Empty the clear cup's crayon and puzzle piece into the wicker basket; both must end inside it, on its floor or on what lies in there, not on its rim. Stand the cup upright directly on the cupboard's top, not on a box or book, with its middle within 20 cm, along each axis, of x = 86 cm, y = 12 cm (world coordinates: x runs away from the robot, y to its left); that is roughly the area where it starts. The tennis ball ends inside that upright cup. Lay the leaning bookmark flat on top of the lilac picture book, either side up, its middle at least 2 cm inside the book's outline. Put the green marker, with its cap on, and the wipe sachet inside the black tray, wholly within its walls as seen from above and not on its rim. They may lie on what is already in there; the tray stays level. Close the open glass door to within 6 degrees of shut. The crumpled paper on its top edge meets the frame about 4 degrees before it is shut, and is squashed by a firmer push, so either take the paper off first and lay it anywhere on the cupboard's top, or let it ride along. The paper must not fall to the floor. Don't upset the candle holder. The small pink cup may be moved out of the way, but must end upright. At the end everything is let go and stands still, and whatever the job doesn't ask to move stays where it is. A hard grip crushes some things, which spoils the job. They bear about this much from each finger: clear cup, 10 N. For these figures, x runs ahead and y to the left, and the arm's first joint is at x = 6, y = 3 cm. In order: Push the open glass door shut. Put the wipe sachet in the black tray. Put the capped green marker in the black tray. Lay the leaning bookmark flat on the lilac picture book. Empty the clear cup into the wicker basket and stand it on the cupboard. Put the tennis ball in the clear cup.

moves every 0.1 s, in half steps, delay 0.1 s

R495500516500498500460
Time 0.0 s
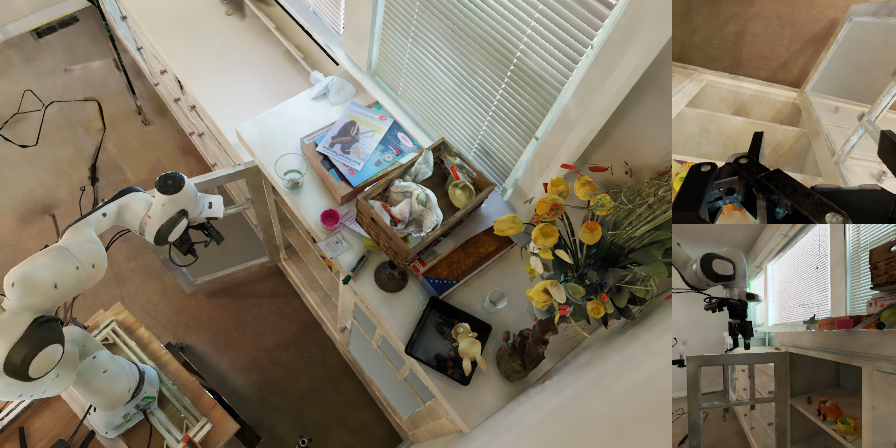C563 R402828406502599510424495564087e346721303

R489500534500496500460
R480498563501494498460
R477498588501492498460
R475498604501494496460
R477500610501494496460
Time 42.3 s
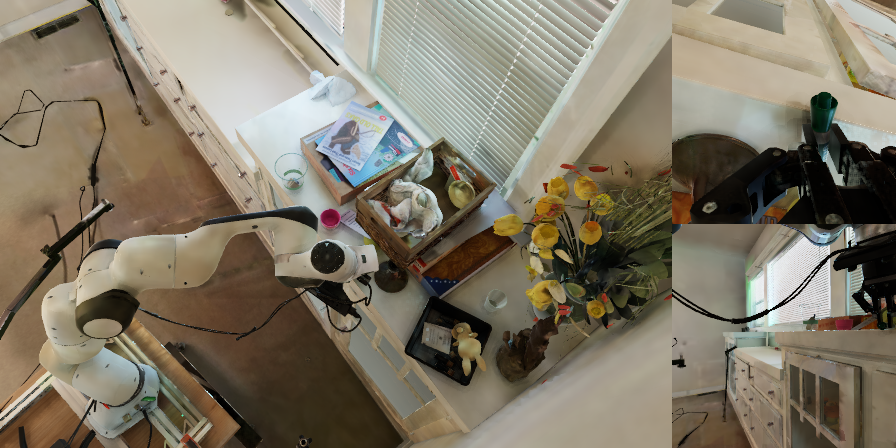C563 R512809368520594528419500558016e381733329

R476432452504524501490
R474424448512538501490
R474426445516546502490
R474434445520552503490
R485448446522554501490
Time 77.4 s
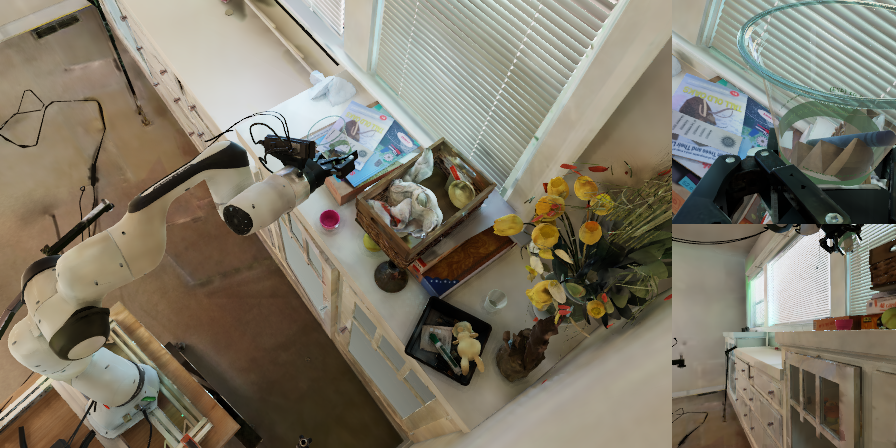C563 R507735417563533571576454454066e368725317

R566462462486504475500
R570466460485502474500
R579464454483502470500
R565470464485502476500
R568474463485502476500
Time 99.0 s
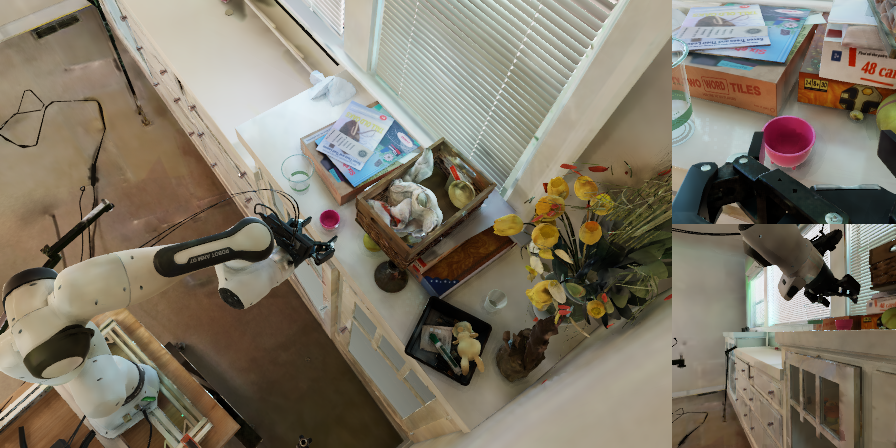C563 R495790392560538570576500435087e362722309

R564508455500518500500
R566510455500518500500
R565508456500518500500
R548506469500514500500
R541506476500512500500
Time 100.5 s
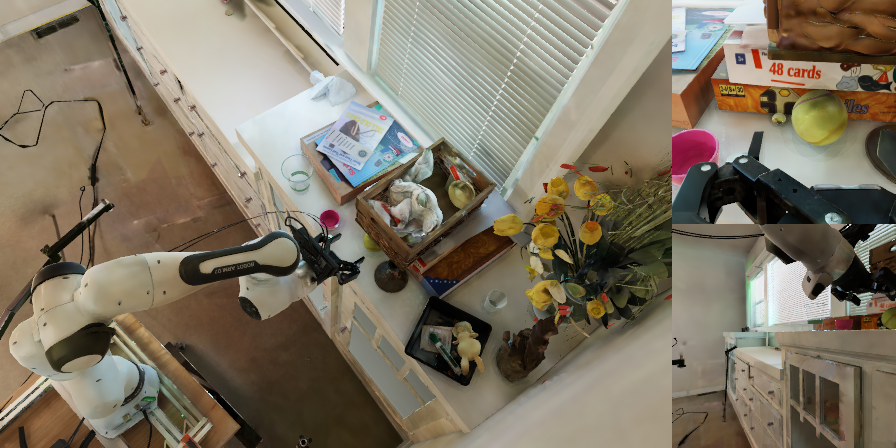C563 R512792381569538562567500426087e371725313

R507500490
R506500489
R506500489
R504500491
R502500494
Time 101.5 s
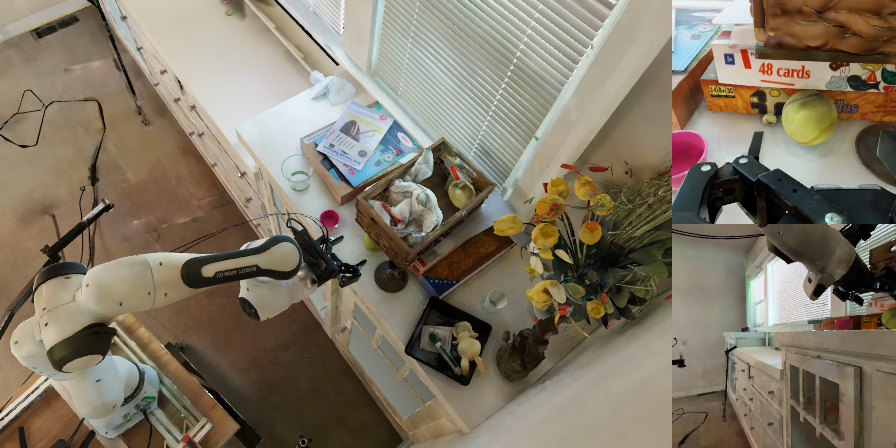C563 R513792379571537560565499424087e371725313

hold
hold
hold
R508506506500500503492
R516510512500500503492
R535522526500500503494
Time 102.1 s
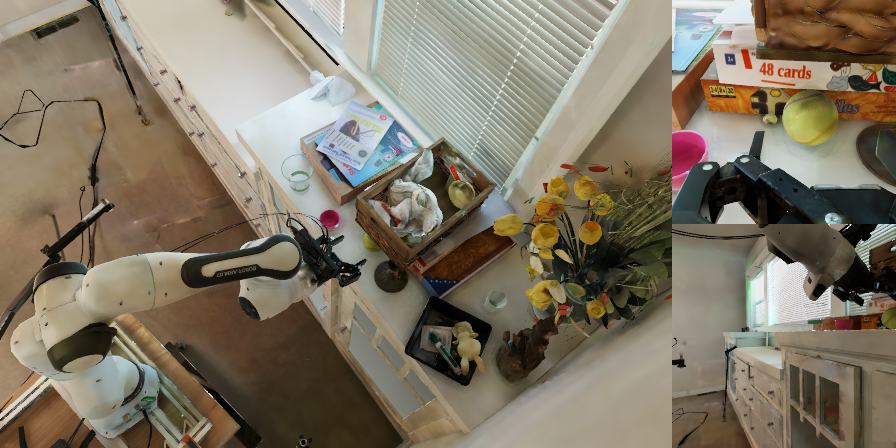C563 R514792380571537560565499424079e373726314

R551532538
R546530535
R550530537
R546526535
R542518531
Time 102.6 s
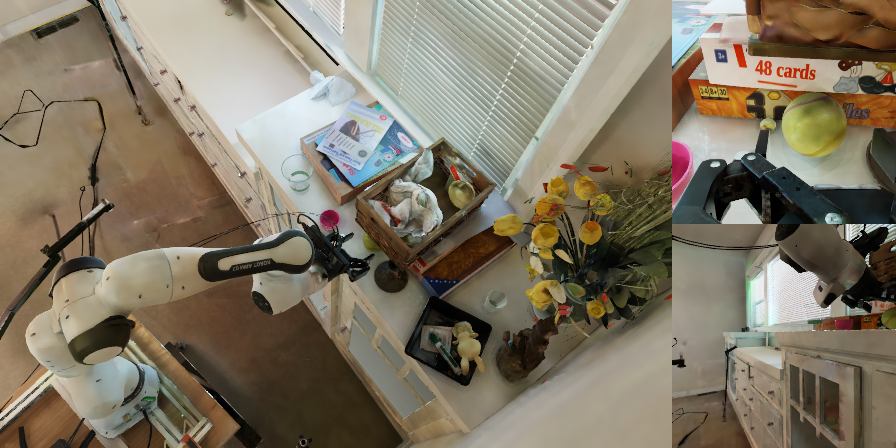C563 R520797385570538560565499424080e379729317

R538516529
R532514527
R528510526
R523508522
R517504518
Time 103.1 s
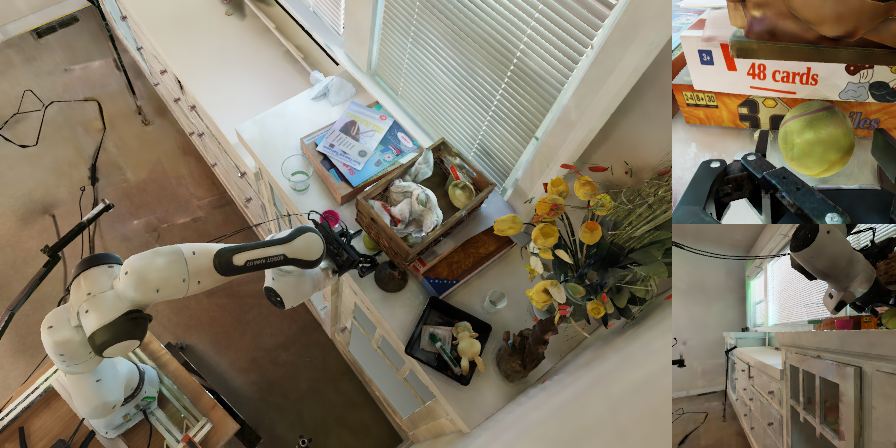C563 R526800389570538560566499425080e385732321

R514504515
R512504517
R514506518
R514506518
R511506516
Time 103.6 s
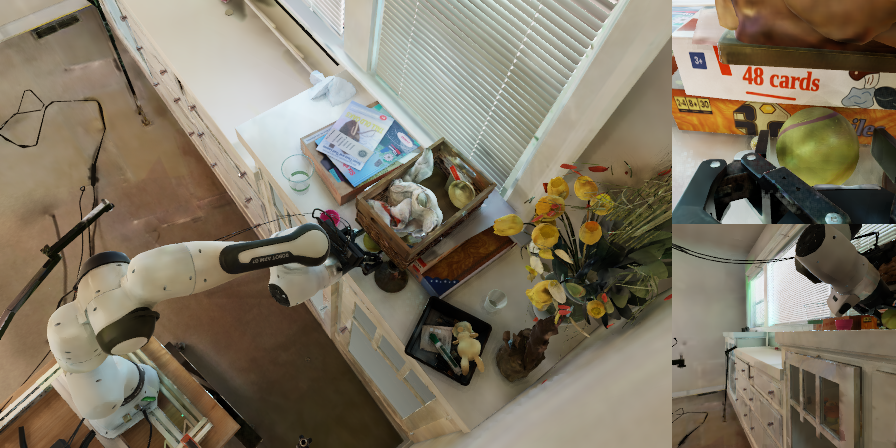C563 R529802391570538560566498424080e387734323

R506502512
R503500510503502502460
R500498507503502502460
R498498506502502501460
R498498506502500501460
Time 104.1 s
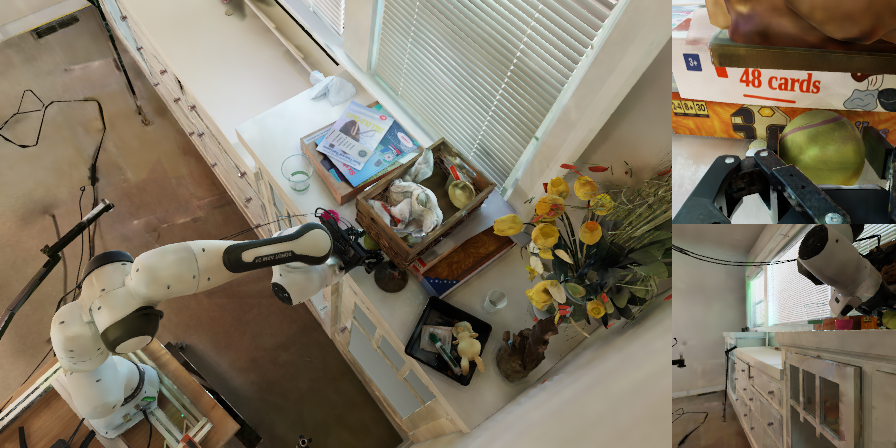C563 R530802392571538560565499424065e388735323

R498498506502500501460
R500500503502500501460
R501500498502500501460
R502500497
hold
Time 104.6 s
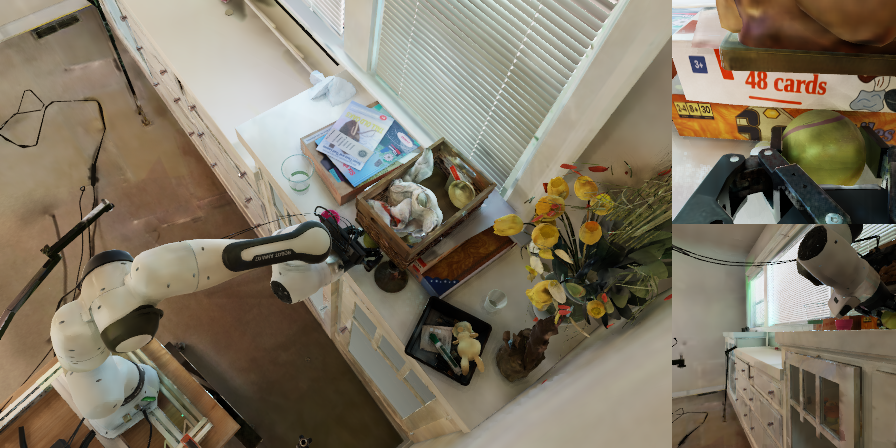C563 R529802393570538560565500424062e388735324

hold
hold
hold
hold
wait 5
R488494493
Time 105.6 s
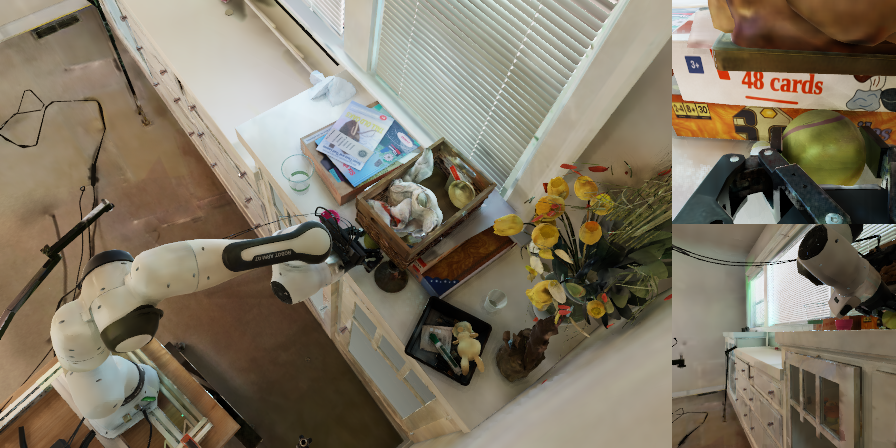C563 R530802392570538560565500424062e388735324

R478488483
R456480465
R434470448
R425466444
R408458443
R396454445498494499490
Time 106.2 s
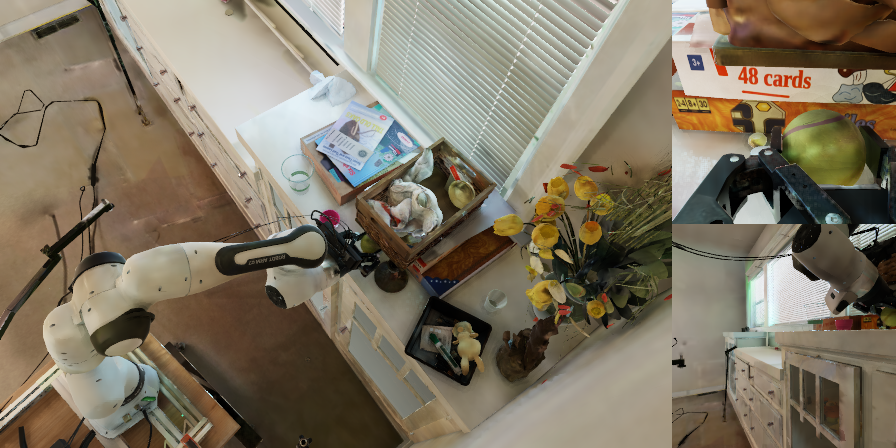C563 R526799387571538559564500423062e384732321

R404462455498494499490
R390452487497486500490
R378444516498478503490
R374442538496474505490
R375442546496474505490
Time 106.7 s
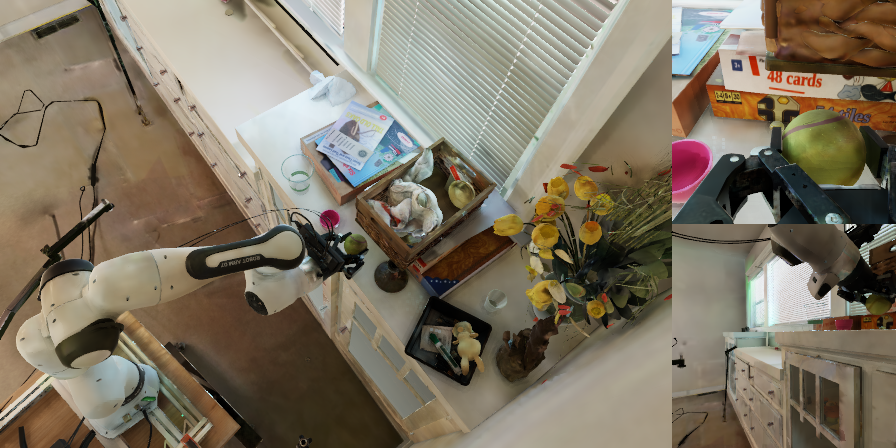C563 R512790386566539564570499428062e372725314

R382448547498476503490
R410466527498484503490
R418470529498484503490
R421472536498482503490
R417466548498480503490
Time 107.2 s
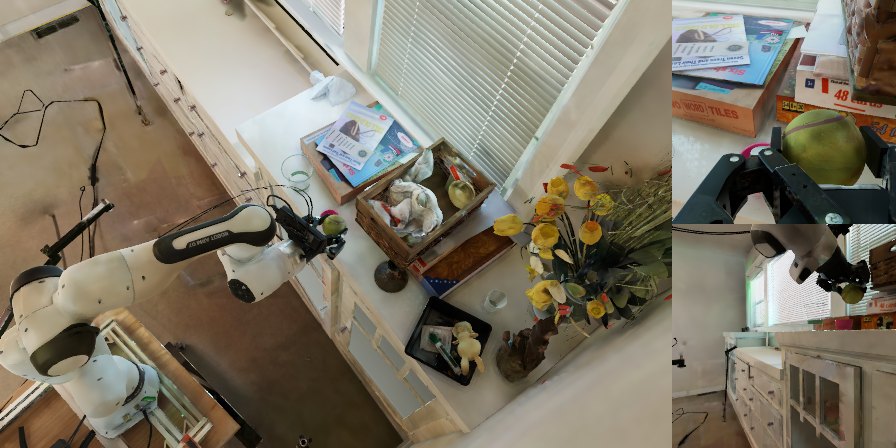C563 R499782395558542570578499437062e363723310

R416464559498478503490
R420466560498480503490
R429470554498482503490
R440476543498484503490
R455484524499488502490
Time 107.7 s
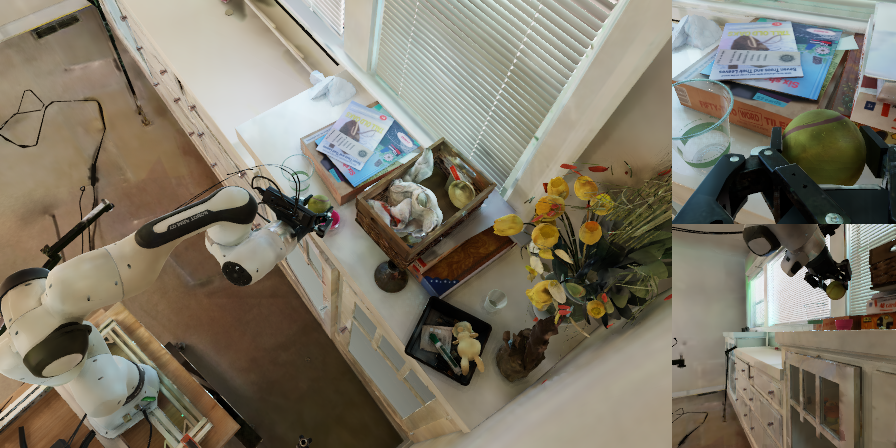C563 R488776408548544576585500447062e360722309

R462486517499490502490
R468486516499492502490
R468484516500492500490
R470482517500494500490
R472480517500494500490
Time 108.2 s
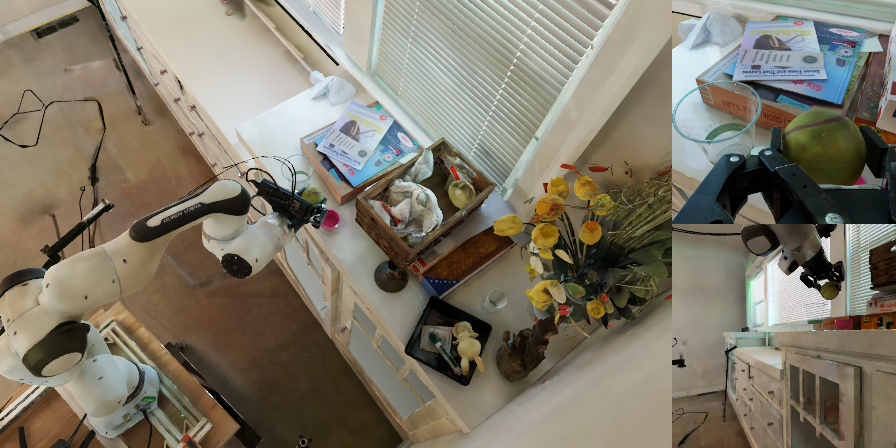C563 R485775412544546577587500451062e359722309

R475480516500494500490
R476480515501494498490
R476480515501494498490
R479482512
R482484507
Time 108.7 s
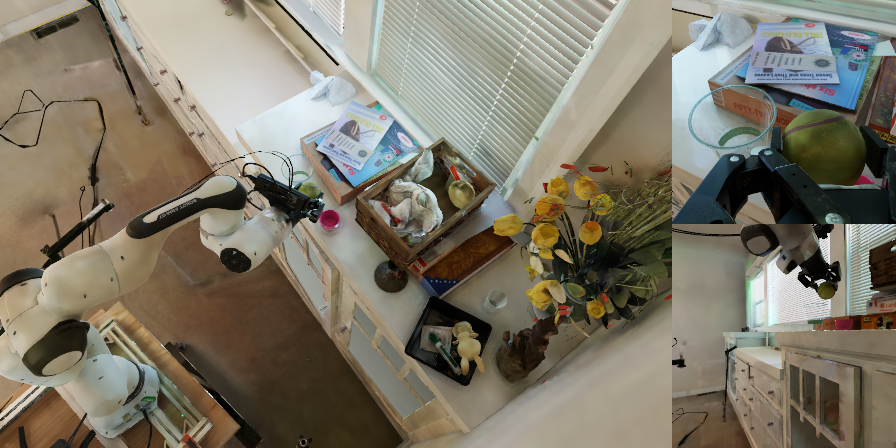C563 R483774415542546578588500453062e359722309

R486484502
R487486500
R488486499
R488488499
R492492497
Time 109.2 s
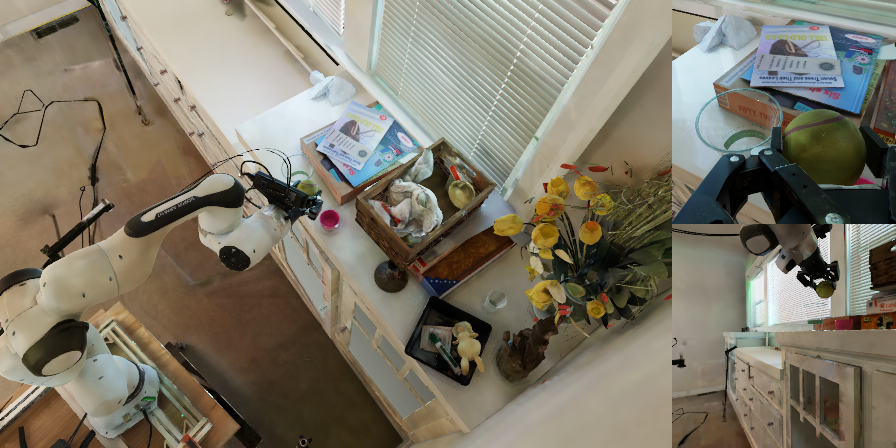C563 R482773416541546579589500453062e358722309

R494498495
R496504495
R496506495
R498508496
R497506498
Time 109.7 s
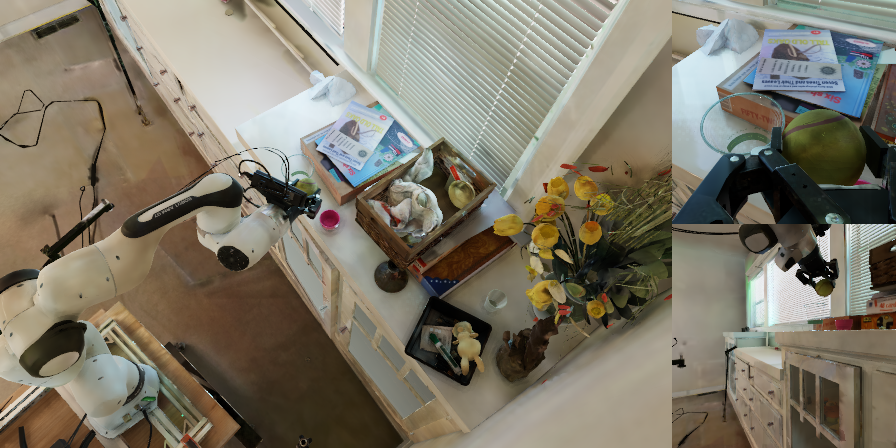C563 R481772415541545579589500454062e358722309

R497504498
hold
hold
hold
hold
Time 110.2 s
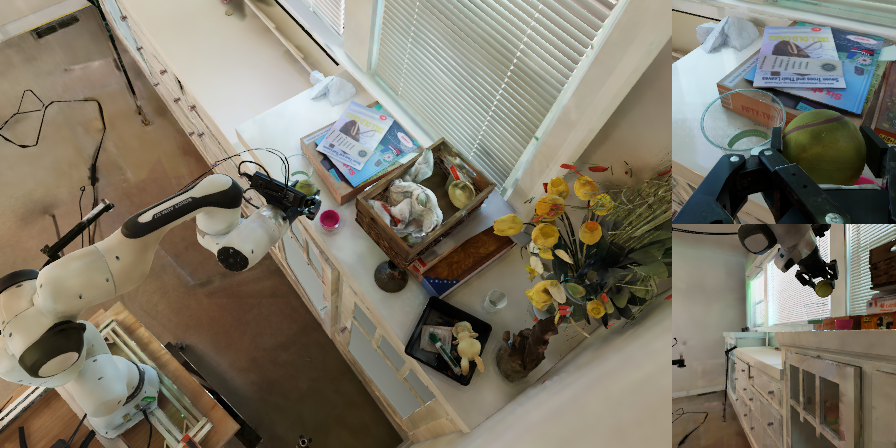C563 R481772415541546579589500454062e357722309

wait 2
R496498515
R493498530500498500490
R485496556497496500490
R481492578
R488492579
R496490589500500500490
R502492594498500499490
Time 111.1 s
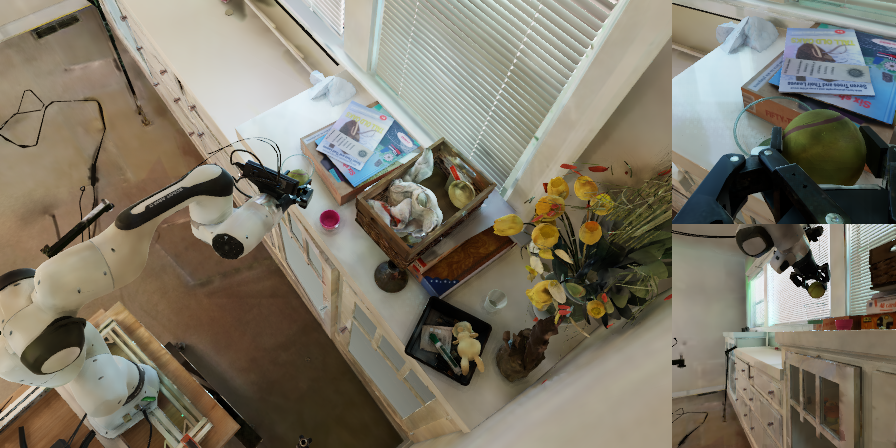C563 R473771425537547580591501458062e357722310

R508494589
R513508582
R515518574501502498490
R520522557
R524526541
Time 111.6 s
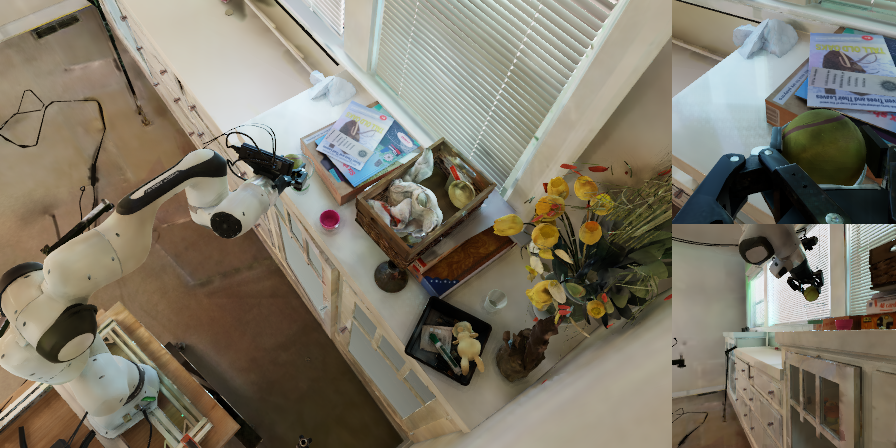C563 R470773436534548581592501461062e360723314

R528526529502506497490
R526524522504506495490
R524522521502504494490
R523518520500504493490
R523512520500504493490
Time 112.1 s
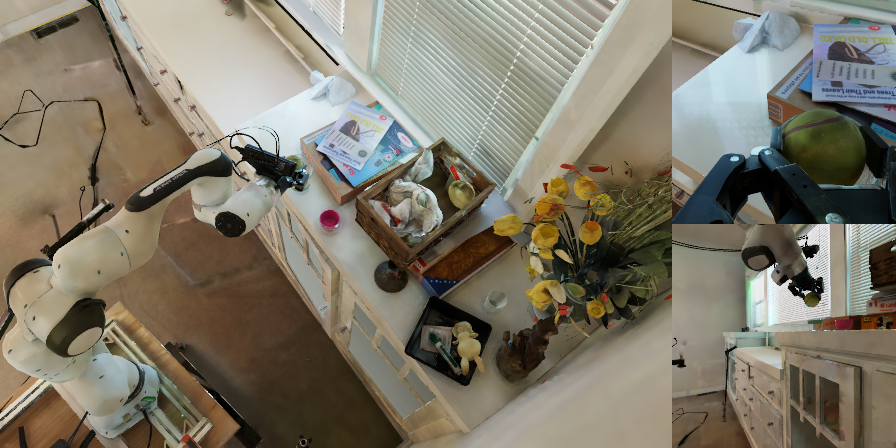C563 R470778438534549580592503460062e363724317

R521512518502504494490
R521514518502504494490
R521518516500504493490
R521514516500504493490
R521510516500504493490
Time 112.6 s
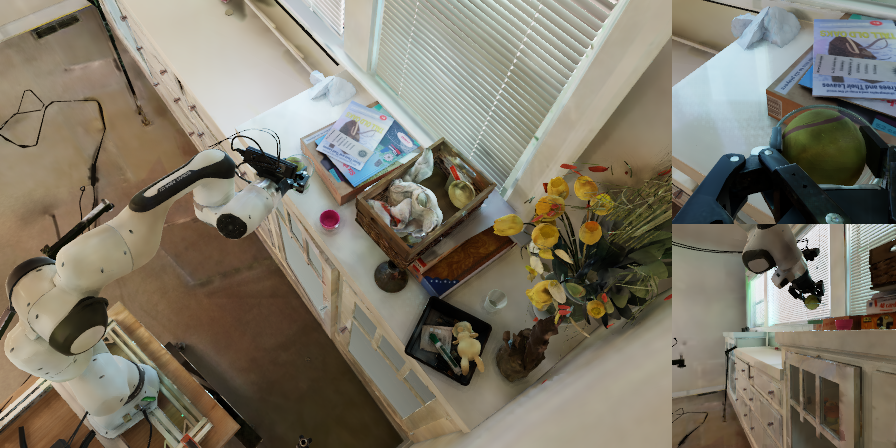C563 R471781438534549581592503460062e364724318

R521504516500504493514
R519502514500504493508
R518502516500504493508
R518502516500504493500
R516502515
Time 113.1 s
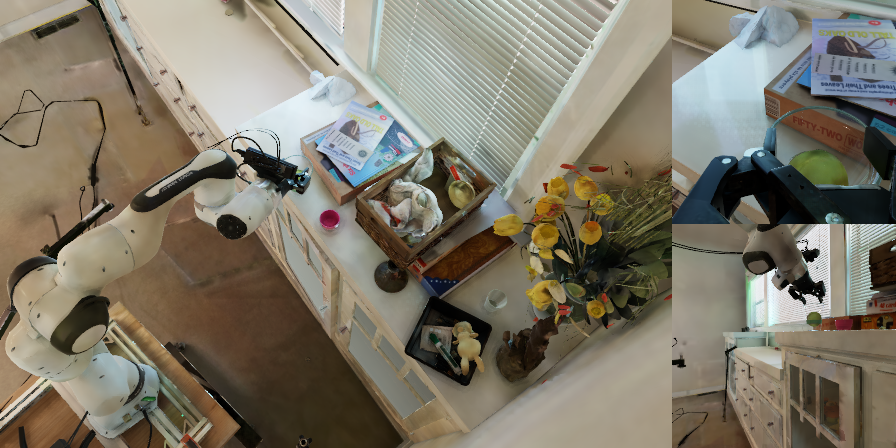C563 R471781439535548580591501459070e364724318

R514504511
R512502507
R508500503
hold
R500498497
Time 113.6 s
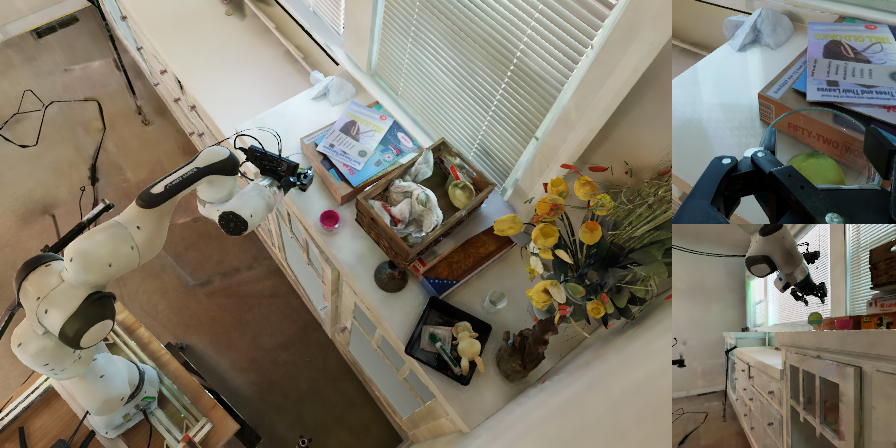C563 R473782441537547580591500458070e366725320

R498498496
R496498495
R496498495
R496498495
R495498496
R495498496
R495500496
R495498496
R495500496
R495500496
R495502496
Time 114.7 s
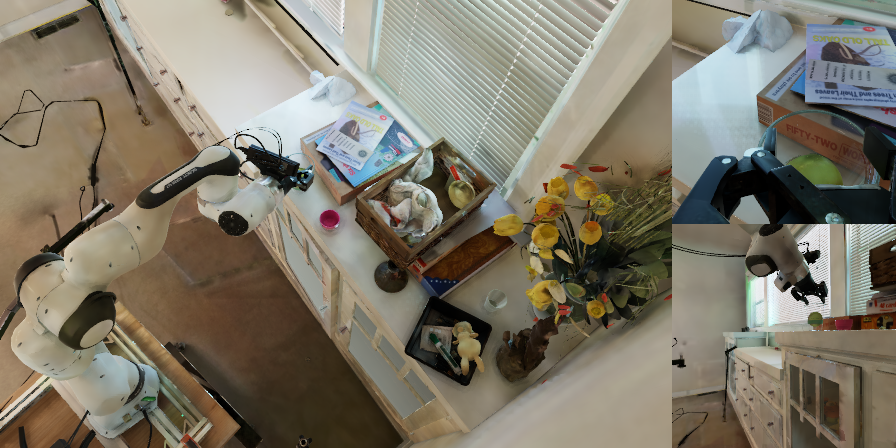C563 R474781441537547580591499458070e366725320

R495504496
R495504496
R497504498
R497502498
hold
hold
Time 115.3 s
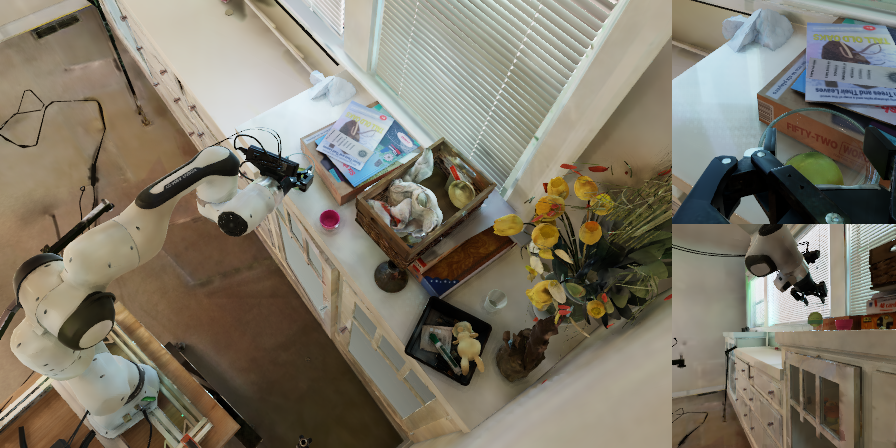C563 R473781440537547580591499458070e366725320

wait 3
R498490499
R495478496
R483458470502500501517
R468444443500500503517
R456446422500498503515
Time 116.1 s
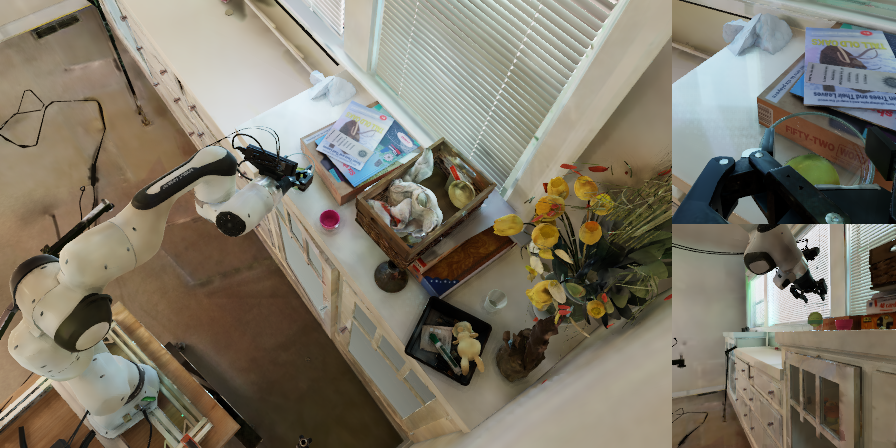C563 R473778439538547580591499458077e364724318

R450454413499498504505
R451468416
R458480426
R470492450
R474496461
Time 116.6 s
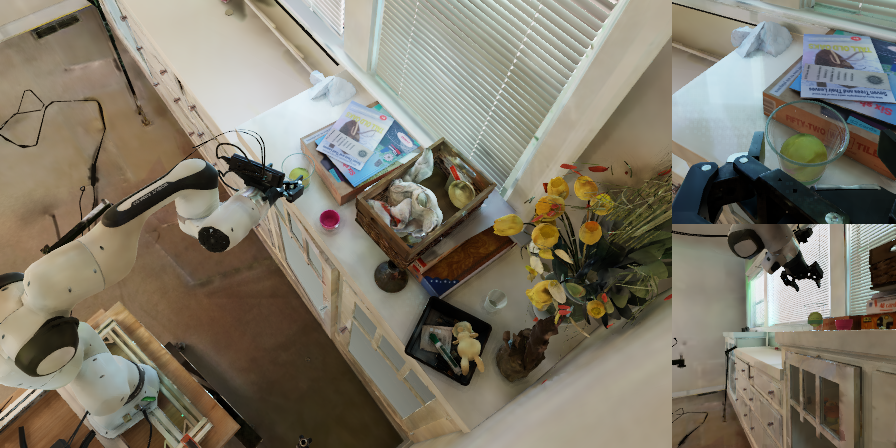C563 R466769425537546581591499459087e353721307

R481498468
R484496471
R488494473
R489492474
R490494477
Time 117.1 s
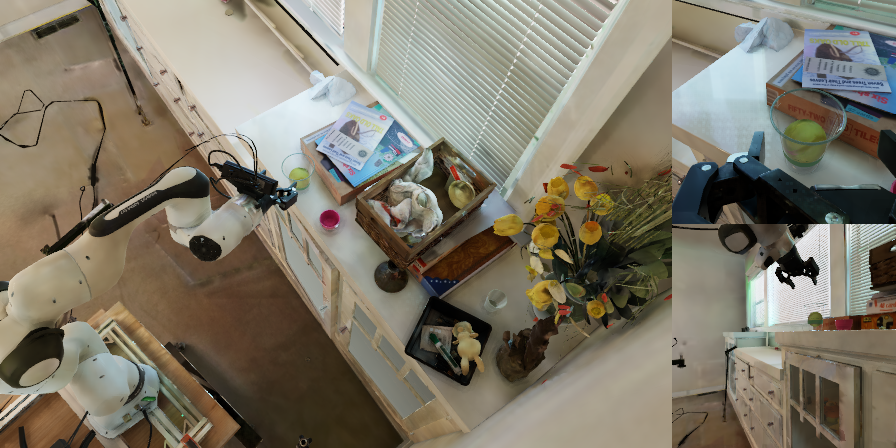C563 R463768420537546581591500459087e348721303

R491494478
R493494480
R493494482
R497496488
R499496492
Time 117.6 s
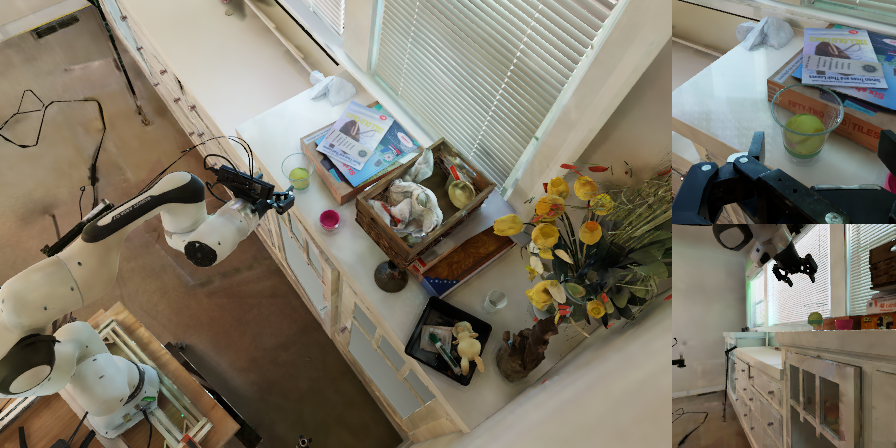C563 R461767417536546581591500459087e345721300

R501498496
hold
hold
hold
hold
